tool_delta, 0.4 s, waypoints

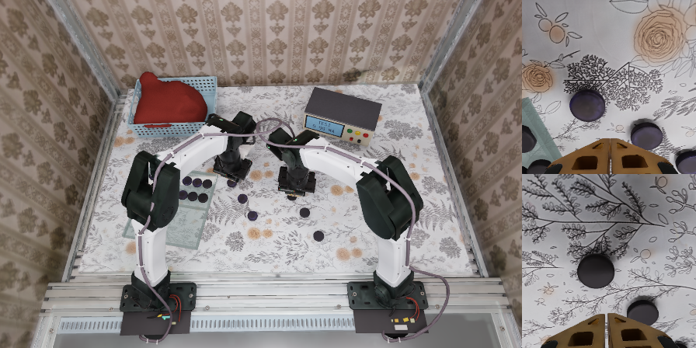R 69 887 437, -1 100 1, 98 1 -18, 0. L -110 887 489, 1 100 2, 92 0 -40, 0. Camera 944, -3 87 49, 100 4 0

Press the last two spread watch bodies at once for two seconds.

R511491514498498499500 L505481513500496503500
